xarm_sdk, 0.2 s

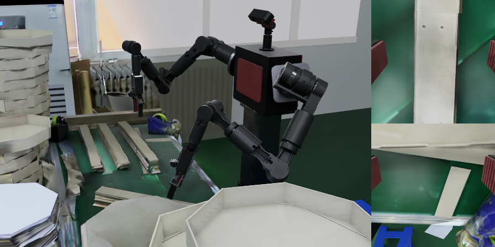R 444 -427 188, 0 2 -100, 2 -100 -2, 86. L 492 315 112, 27 -21 -94, -61 -79 0, 86. Camera 938 1678 920, -32 -88 -34, -94 34 0
right.set_servo_cartesian([443.9, -426.9, 188.1, -179.1, -0.3, 1.3])
right.set_gripper_position(850)
left.set_servo_cartesian([492.1, 314.6, 112.4, 179.7, -20.0, -37.5])
left.set_gripper_position(850)

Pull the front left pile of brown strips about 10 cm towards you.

right.set_servo_cartesian([445.3, -425.5, 190.1, -179.1, -0.4, 1.3])
left.set_servo_cartesian([495.0, 306.5, 106.7, 180.0, -20.7, -39.0])
